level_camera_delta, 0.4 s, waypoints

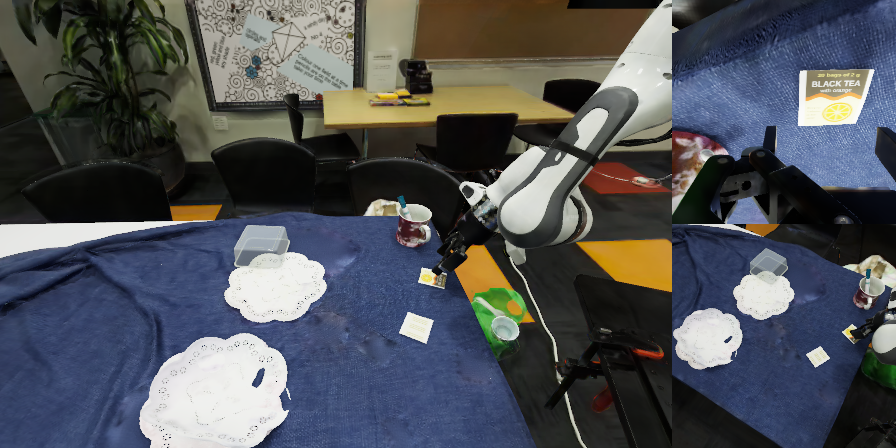R 248 539 612, -42 89 17, -39 -1 -92, 75. Camera 588, -1 57 82, 100 1 0

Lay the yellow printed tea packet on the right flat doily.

R487525492502498502501
